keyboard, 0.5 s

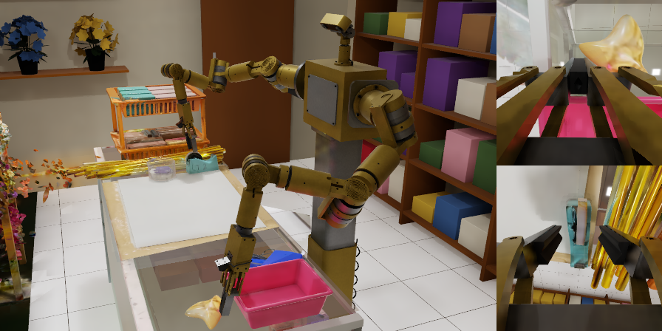R -264 752 2295, 17 99 -2, -43 9 90, 54. L -61 812 1127, -22 97 -8, -35 0 94, 0. Camera 872, 0 34 94, 100 0 0

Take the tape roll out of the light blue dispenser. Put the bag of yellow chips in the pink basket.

R> d3 f15 s1 x54 L> a33 f29 w8
